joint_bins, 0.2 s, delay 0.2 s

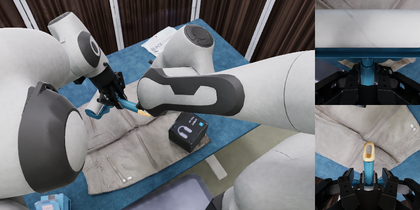R joints 7 -30 19 -163 39 153 86, 390 -77 249, 32 28 -90, -67 75 0, 55. L joints -5 12 -18 -121 -22 119 -97, 454 -16 187, -31 -28 -91, 67 -74 0, 24. Camera -53 94 903, 51 -25 -83, -44 -90 0

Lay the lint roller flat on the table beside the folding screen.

131 139 128 129 133 138 124 165 128 128 128 128 128 128 128 1
